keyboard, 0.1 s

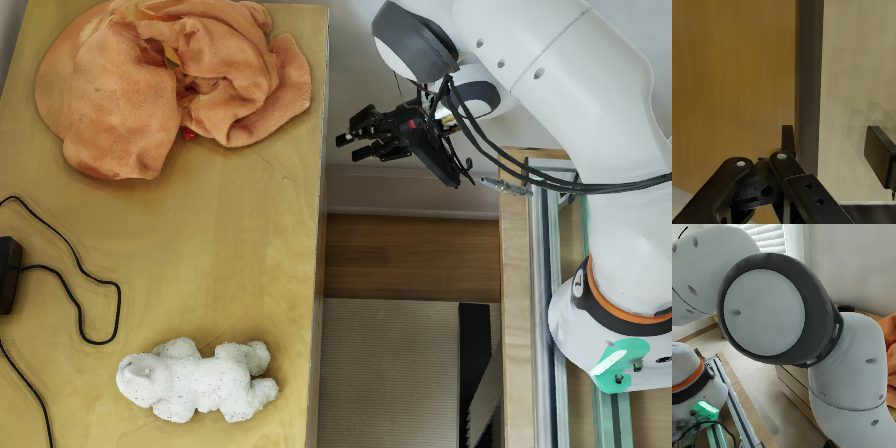R 24 1255 836, -83 55 -6, -55 -83 3, 49. Camera 1033, 0 88 48, 100 0 0

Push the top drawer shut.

> f4
